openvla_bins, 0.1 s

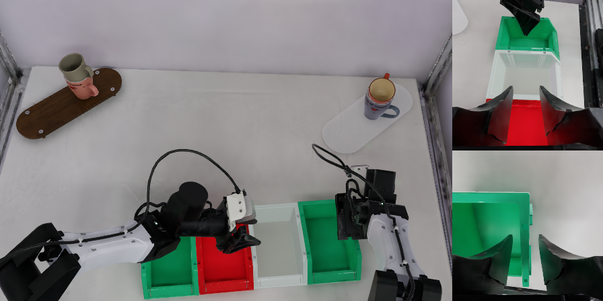R 287 182 1217, -7 9 99, 100 -6 8, 42. L 59 171 1134, 94 6 34, 13 85 -51, 41. Camera 1196, 0 -51 -86

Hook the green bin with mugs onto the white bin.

128 127 124 128 128 128 128 125 128 126 128 128 128 128
